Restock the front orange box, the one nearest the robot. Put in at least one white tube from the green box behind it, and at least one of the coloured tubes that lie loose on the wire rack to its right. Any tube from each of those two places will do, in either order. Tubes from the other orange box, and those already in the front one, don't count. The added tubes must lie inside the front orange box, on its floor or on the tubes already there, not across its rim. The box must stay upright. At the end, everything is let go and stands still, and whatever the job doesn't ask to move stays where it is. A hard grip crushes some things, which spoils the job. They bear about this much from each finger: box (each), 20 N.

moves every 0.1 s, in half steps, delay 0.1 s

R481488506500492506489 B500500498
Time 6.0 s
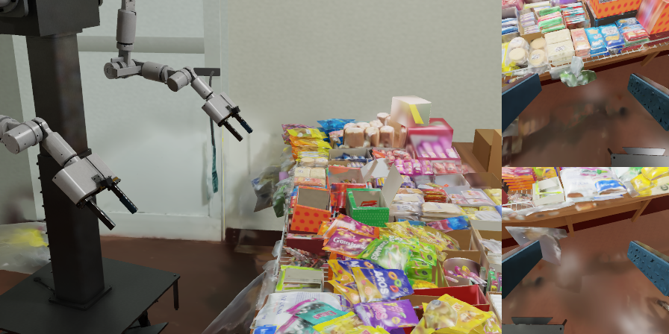C520 R416663606568568473462501408094e296608650 L496665801568569476464503407094e380609851 E500547

R463470509500484511489 L499502507
R443458513502478514479 L499504509
R432450518501474517483 L500502504
R427448518501474519476 L500500504
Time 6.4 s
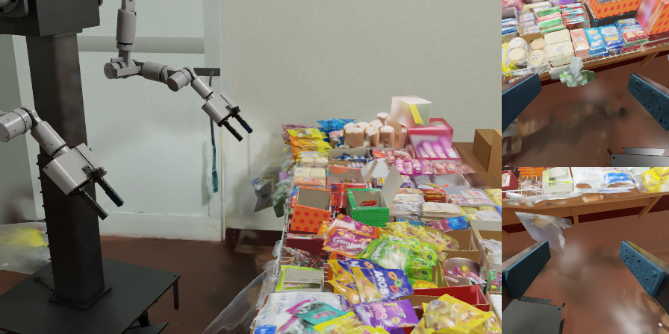C520 R405655609564575484476500403070e289605640 L496665801568569476464503407094e380608851 E500547

R430450519501474519481 L500502504
R431454516504470520475
R457466507498486512482 L501494502
R456462510496486510491e525194209
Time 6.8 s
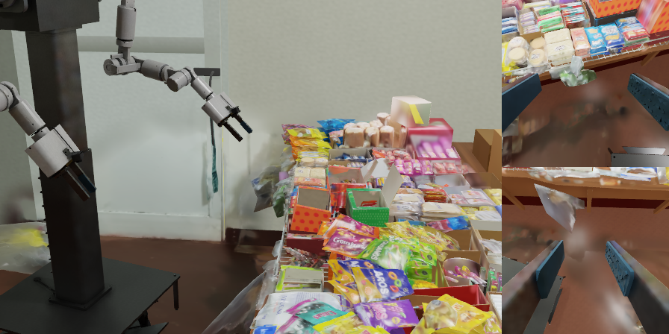C520 R393648613556583497492502400042e283592620 L496665801568570476464503407094e380605851 E500547

R442458512495478513486e550188250 L500508500
R398454490496478521487e536208317 L500512500
R395468464495490519494e509284389 L500508500
R425480456497502512500e491374449
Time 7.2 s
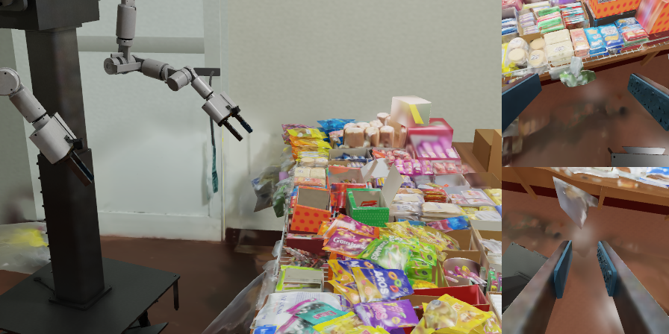C520 R386641619550587504507501400026e287558588 L496665801568570476464503407094e380604850 E500547

R477488475
R498496496
hold
hold
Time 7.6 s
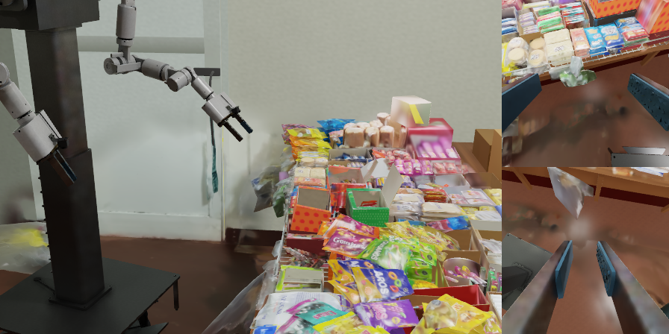C520 R382640615548588502505499400026e287545583 L496666801568570476463503407094e380604850 E500547

hold
B505501504
B510501509
B515502512
B518503514
B519504515
B518504515
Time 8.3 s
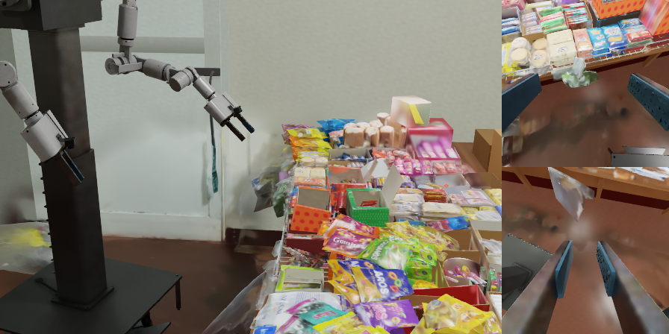C520 R389640615548587503508500400026e294545581 L499666803568570477465503406094e382604850 E500547

B518504515
B518504515
B518503515
B519503515
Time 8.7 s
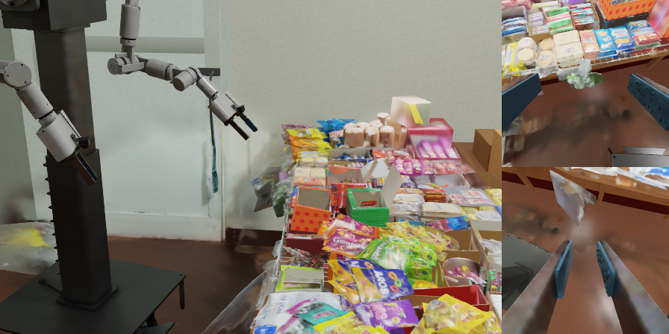C520 R397640616548587504510500401026e303545579 L502666806569570479468503405094e384604850 E500547

B519503515
B519504515
B519504515
B519504515
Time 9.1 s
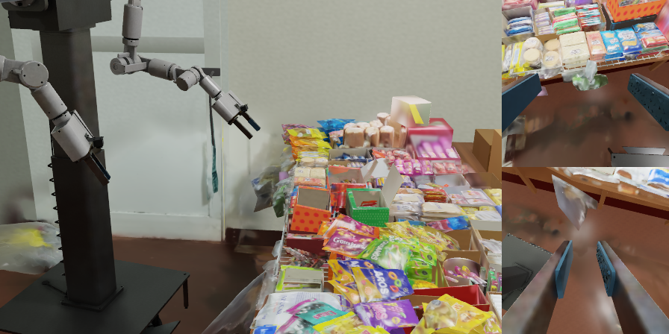C520 R407640616548587506513500401026e314545577 L506666810569570481471503404094e386604850 E500547

B518504515
B518504515
B518504515
B519503515
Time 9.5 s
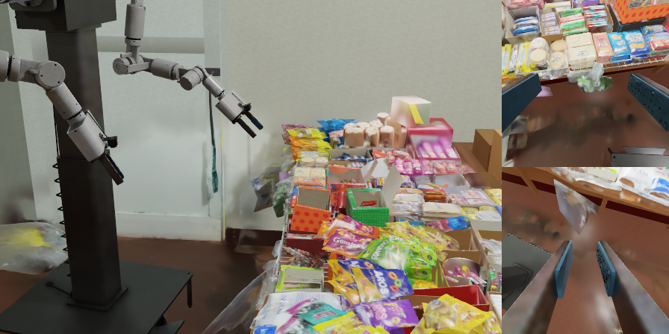C520 R415640618548587507516500401026e324545575 L509666814570570483474503404094e388604851 E500547

B519503515
B519503515
B519504515
B519504515
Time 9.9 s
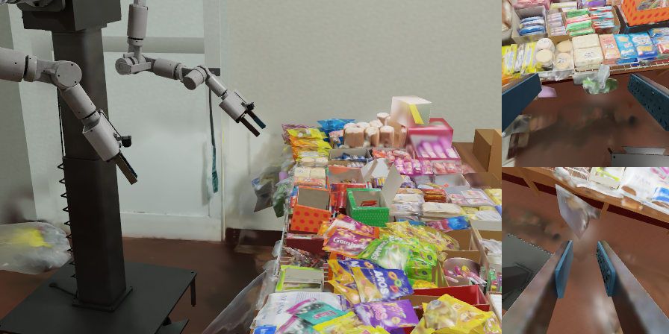C520 R424640619548587509519500402026e334545574 L512666818570570485477503403094e390604851 E500547

B519504515
B518504515
B518503515
B518503516
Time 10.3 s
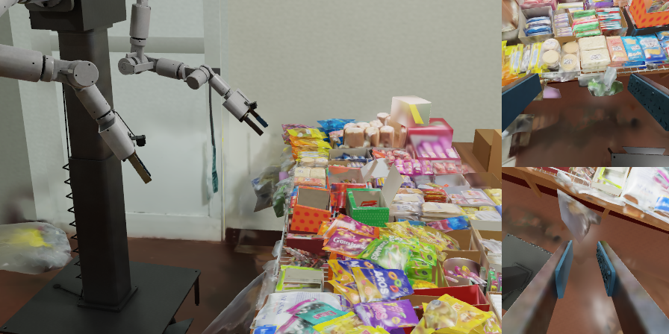C520 R432640620547587510522500402026e343545573 L514666821571570487479503402094e392604851 E500547

B519503516
B519503516
B519504515
B519504515
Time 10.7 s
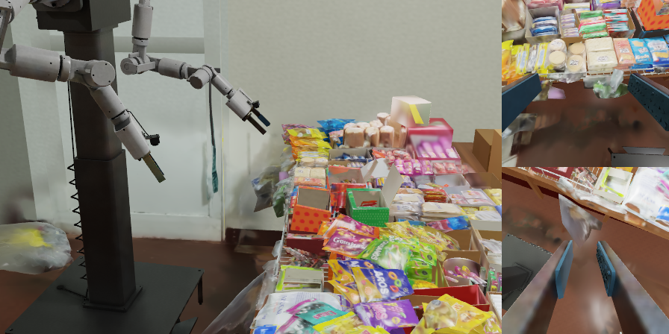C520 R441640622547587511524500403025e353545572 L517666825571570489482503402094e394604852 E500547

B519504515
B519504515
B519503515
B518503515
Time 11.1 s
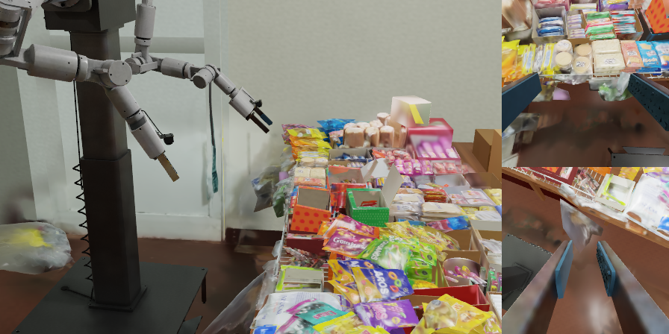C520 R451640624547587513528500404025e365545571 L520666830571570492485503401094e396604852 E500547

B518503515
B518503515
B519504515
B519504515
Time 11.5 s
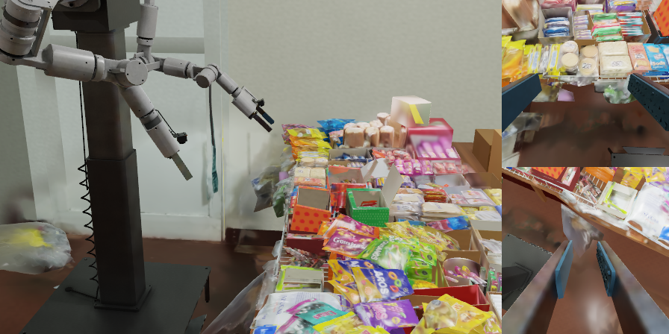C520 R458640626546587514530500405025e373545571 L522666834571570493488503401094e397604853 E500547

B519504515
B519503515
B519503515
B519503515
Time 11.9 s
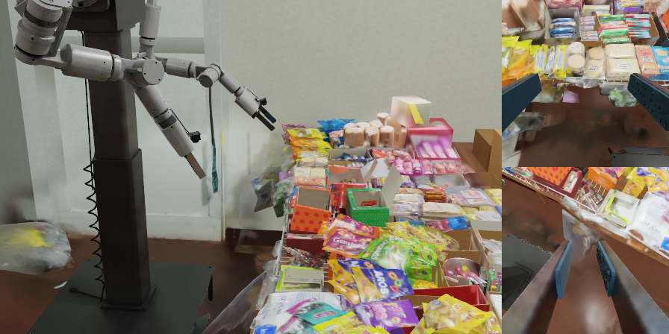C520 R466640628546587516533500406025e384545571 L525666838572570495491503400094e399604853 E500547

B519503515
B518504515
B518504515
B518504515
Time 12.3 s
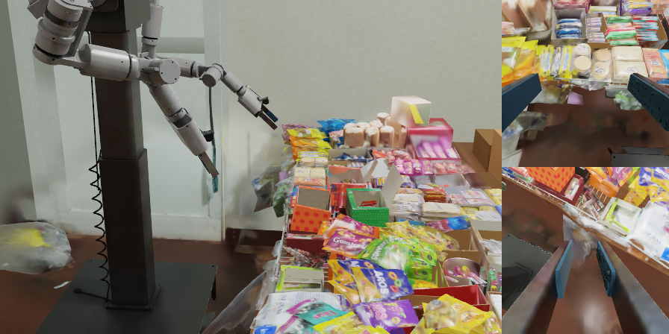C520 R475640631545587517536500407025e394545571 L527666842572570497493503400094e401604854 E500547

B519503515
B519503515
B519503515
B519503516
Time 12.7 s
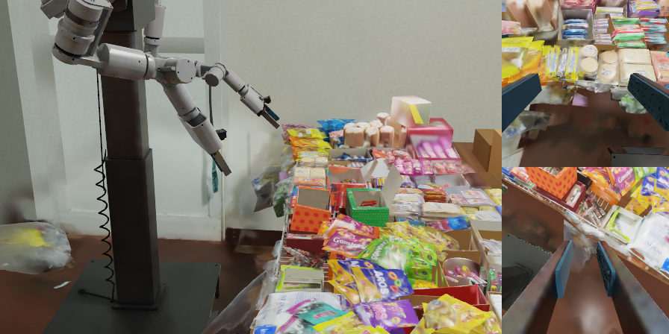C520 R484640634545587518539500408025e405545572 L529666847572570500497503400094e403604855 E500547

B519503515
B519503515
B519504515
B518504515
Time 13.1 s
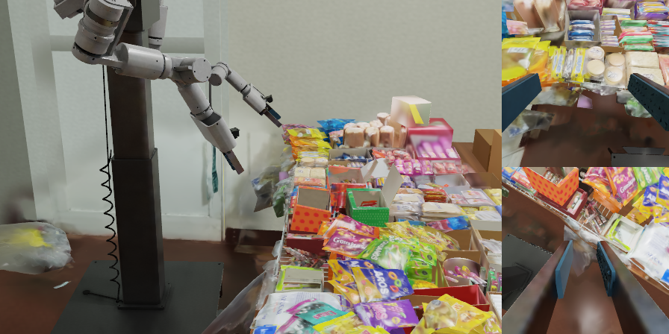C520 R492640637544587519541500409025e414545572 L531666851572570502499503400094e405604855 E500547

B518504515
B518503515
B519503515
B519503516
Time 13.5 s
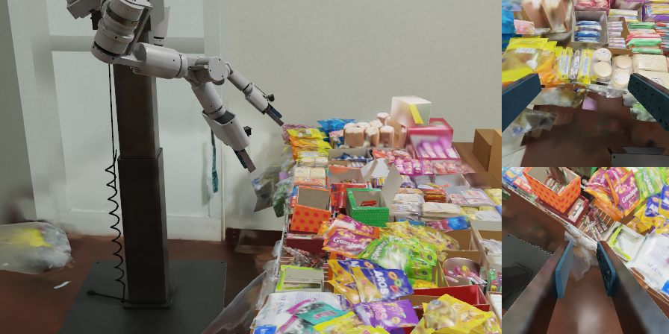C520 R500640640544587521544500410025e424545574 L533666855572570504502503400094e407604856 E500547

B519503516
B519503515
B519503515
B519503515
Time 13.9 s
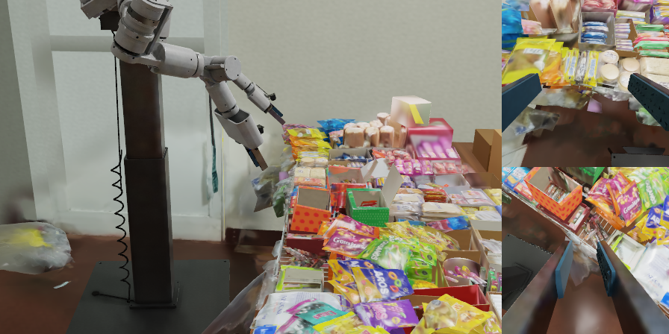C520 R509640644543587522547500412025e436545575 L535666860572570506506503400094e409604857 E500547

B519504515
B519504515
B518504515
B518503515
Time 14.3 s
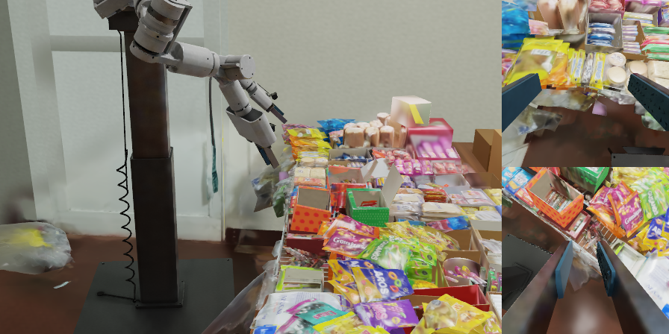C520 R517640648542587523549500413025e446545577 L537666865571570508509503400094e411604858 E500547

B518503515
B519503515
B519503515
B519503515
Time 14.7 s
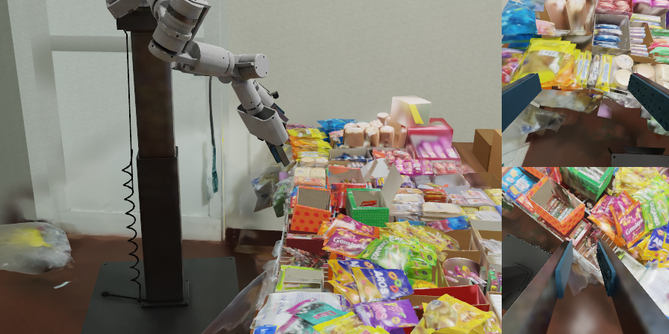C520 R524640652542587525552500414025e455545579 L538666870571570510511503401094e412604859 E500547

B519503515
B519503515
B519503515
B519503516
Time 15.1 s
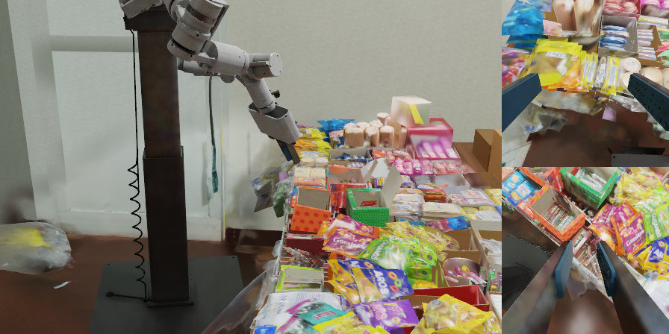C520 R532640657541587526554500416025e465545581 L540666874571570512514503401094e414604860 E500547

B519503515
B518503515
B518503515
B518503515
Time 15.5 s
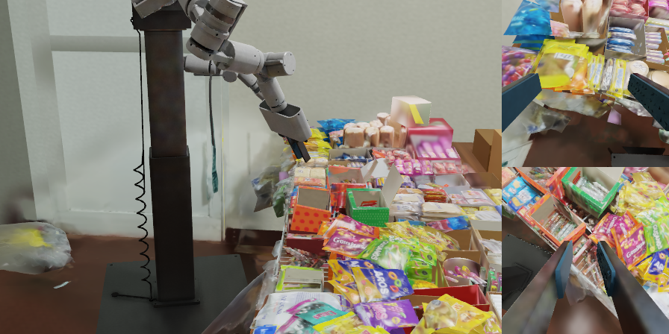C520 R540640661540587527557500418025e475545584 L541666879570570514517503402094e416604861 E500547

B519503516
B519503515
B519503515
B519504515
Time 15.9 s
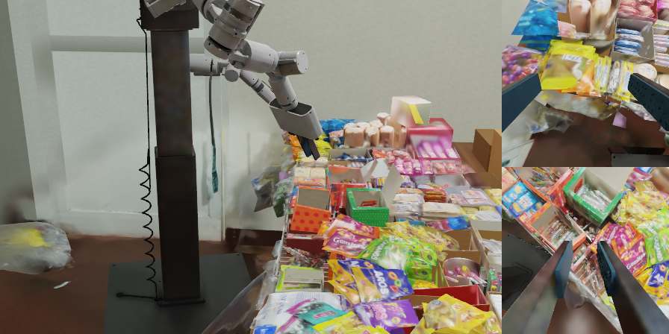C520 R547640666539587528559500419025e485545587 L542666884570570516520503402094e417604862 E500547

B519504515
B519503516
B519503516
B519503516
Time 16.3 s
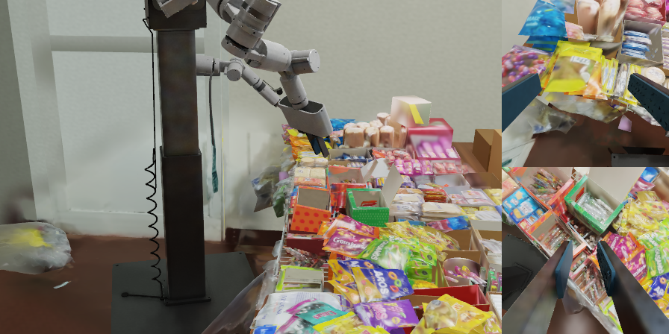C520 R554640671539587529561500421025e494545590 L543666888569570519523503403094e419604863 E500547

B519503515
B519503515
B519503515
B518503515
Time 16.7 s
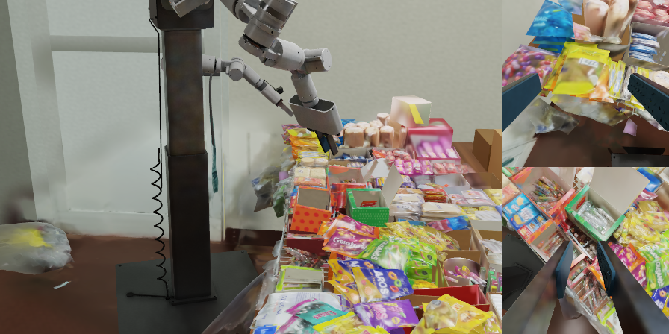C520 R562640676538587531564500423025e504545594 L543666893569570521526503403094e420604864 E500547

B518503515
B518503515
B519503515
B519503515
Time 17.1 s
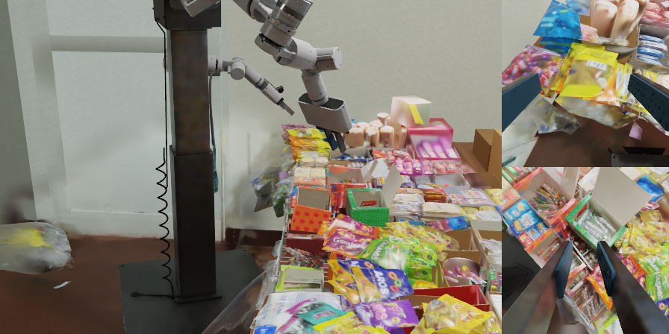C520 R567640681537587531566500424025e512545597 L544666897568570522528503404094e422604865 E500547

B519503515
B519503515
B519503515
B514502511
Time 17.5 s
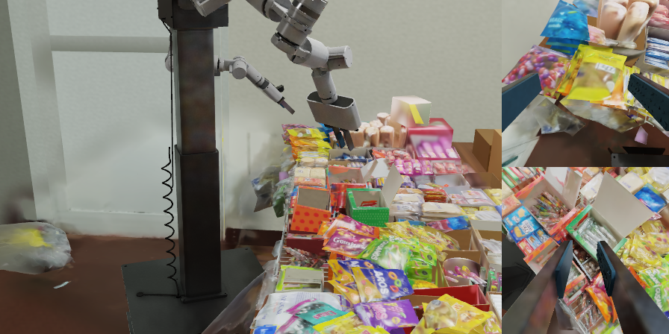C520 R575640687536587533568500427025e522545601 L544666903567570525531503405094e423604867 E500547

B509501507
hold
hold
hold
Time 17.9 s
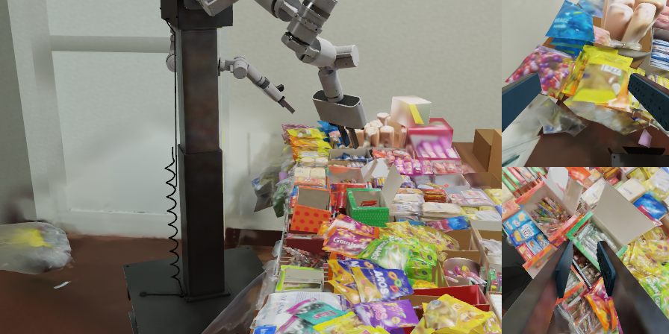C520 R578640690535587533569500428025e526545603 L544666905567570525533503406094e424604867 E500547

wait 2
R498506499499502502500e499504502
R488522492500510506500e495512503
R474542483501518511500e489524503
R460562475500526515500e480534502
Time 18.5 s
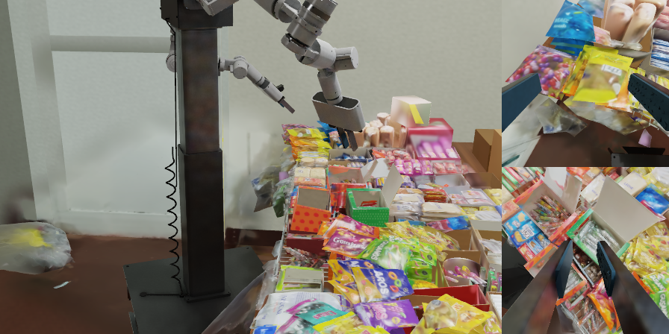C520 R576643689534588532565502424025e526547603 L544666905567570525533503406094e424604867 E500547

R448578467499534516500e474542502
R434590458498538518500e464548501
R422594448498542520500e454548500
R412594441498548520500e446548500
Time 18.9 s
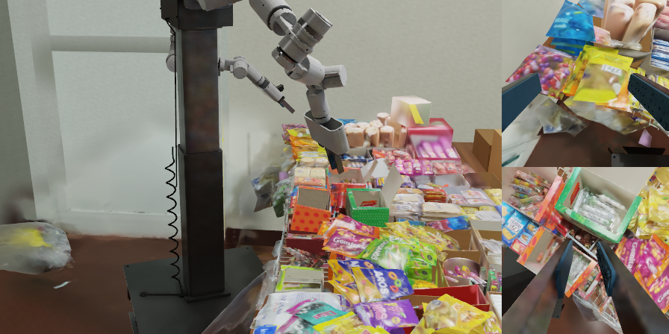C520 R565660681530593523541509409025e519556604 L544666905567570526533503406094e424604867 E500547

R398594432496550520500e438544497
R393588426492550518500e432540497
R392578424491548516500e430534497
R396562425491544514500e430524495
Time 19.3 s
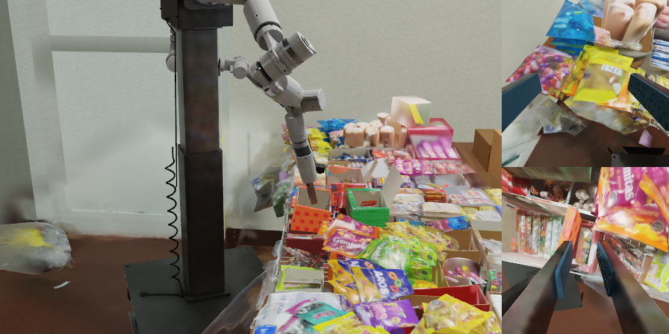C520 R541681665523597507498508400025e505566603 L544666905567570526533503406094e424604867 E500547

R403550427491540510500e435516494
R417538438491534508500e447510496
R435526452492524506500e459506497
R463514472495512503500e475504499
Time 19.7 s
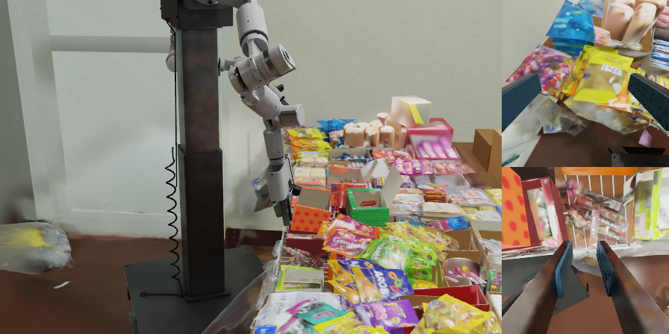C520 R524689651517598496472501404025e494569602 L544666905567570526533503406094e424604867 E500547

R486504491e492500500
hold
hold
hold
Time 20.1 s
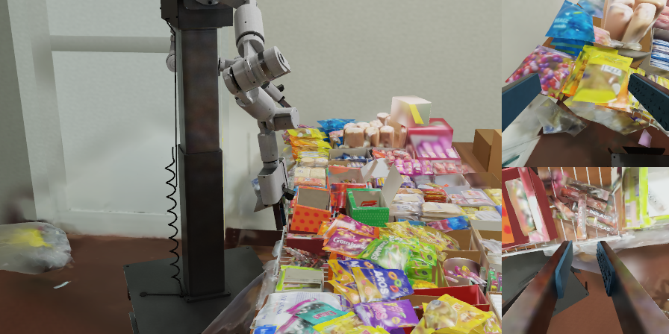C520 R522690650517598495470500405025e491570603 L544666905567570525533503406094e424604867 E500547

hold
R506512500
R510522501500502500500
R512524502
R510520501
R510520503
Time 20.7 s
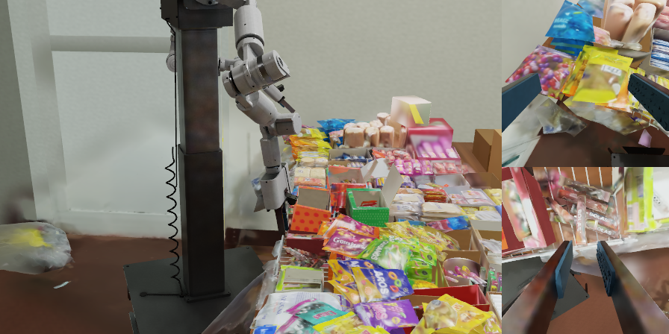C520 R524695649516598494469499405025e491572605 L544666905567570525533503406094e424604867 E500547

R510524503500502500500
R510526503
R510524501e513512512
R510520503e513508511
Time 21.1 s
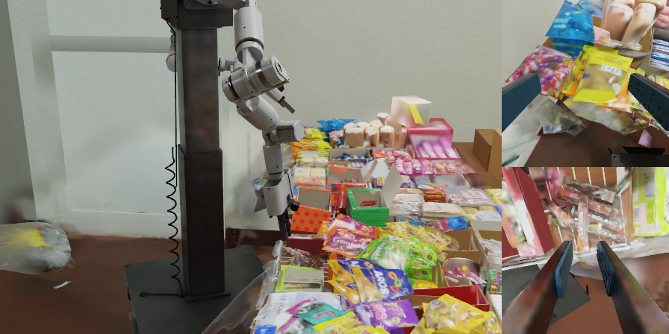C520 R526699649516598494468499405025e491575607 L545666905567570525533503406094e424604867 E500547

R510520501
R506524500
R506526500
R504518501
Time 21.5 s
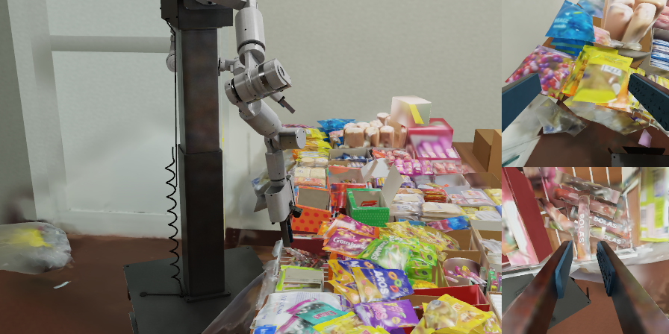C520 R528704649516598494468499405025e492578610 L545666905567570525533503406094e424604867 E500547

R504516501
R504522501
R504522501
R504518501
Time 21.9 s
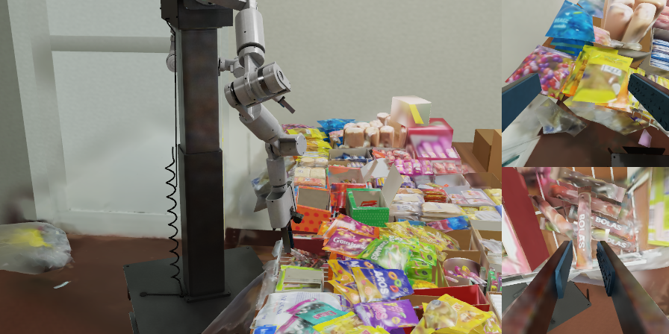C520 R528709649516598494468499405025e492580612 L545666905567570525533503406094e424604867 E500547

R502508501500502500474
R500502500500502500474
R500500500500500500485
R500498500500500500486
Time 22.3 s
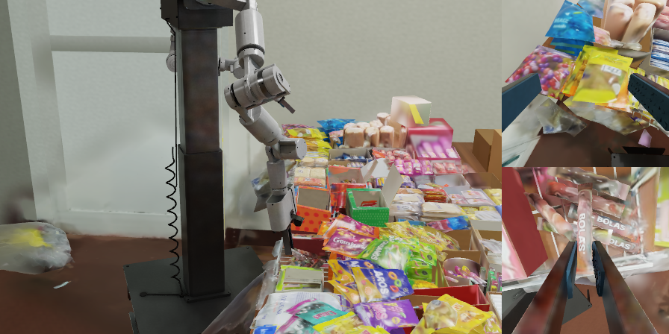C520 R528711649516598494468499405014e492580612 L545666905567570525533503406094e424604867 E500547

R500498500500500500486
R498476499
R497452501
R495436503500496500490
R491428501500492500490
R496430501501480498490
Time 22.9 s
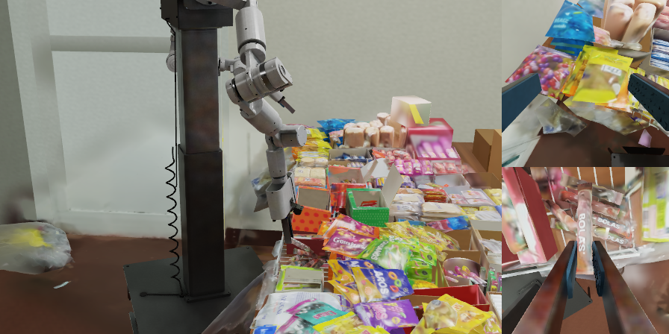C520 R528698651517598495470500405014e494574607 L544666905567570525533503406094e424604867 E500547

R501434504501468496490
R509444519501464496490
R517452533503466497490
R522458545503466497490
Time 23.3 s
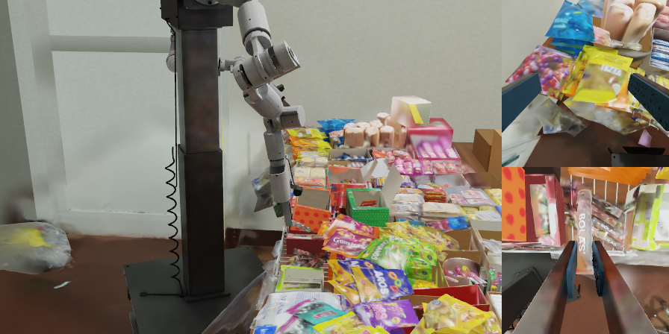C520 R529687654519598500491502400014e498566602 L545666905567570525533503406094e424604867 E500547

R523462547501466496490
R522462551504466495490e555480505
R522462549504466495490e581466511
R531460549502464494490
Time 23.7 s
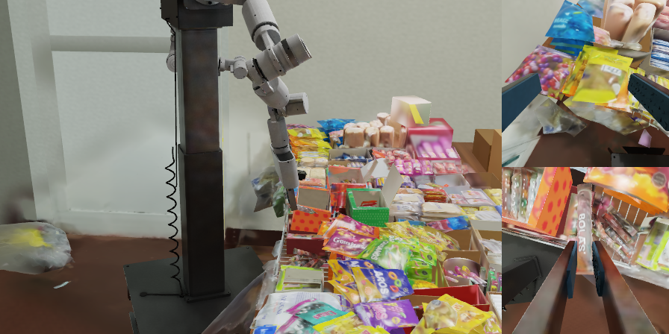C520 R533678665521597508521504402014e509561603 L545666905567570525533503405094e424604867 E500547

R530460551502466494490
R528462553504466495490
R528462553504464495490
R524462551503466497490
